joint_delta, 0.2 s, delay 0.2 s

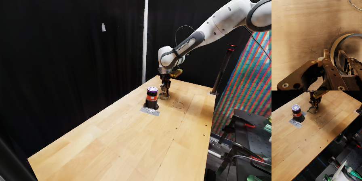R joints -5 48 -3 -85 2 123 -8, 649 -87 25, -20 0 -98, 2 100 0, 23. Camera 363 662 460, 55 -69 -48, -78 -63 1

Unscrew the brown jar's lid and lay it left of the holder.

R519364502412518511641548
